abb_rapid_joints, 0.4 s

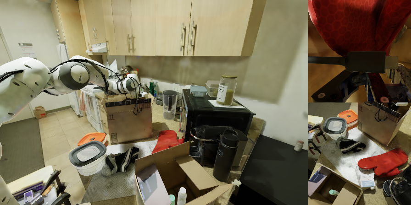R joints 34 60 -19 -60 3 111 48, 710 233 140, -2 -26 -96, 43 87 -25, 23. Camera 187 -458 611, 65 67 -36, 72 -70 0
MoveAbsJ [33.6,60.0,-19.2,-59.9,3.3,111.5,48.2], vmax, fine, tool0;
g_MoveTo 23.0;

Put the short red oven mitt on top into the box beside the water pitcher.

MoveAbsJ [33.7,60.0,-19.4,-60.0,3.3,111.5,48.2], vmax, fine, tool0;
g_MoveTo 50.0;
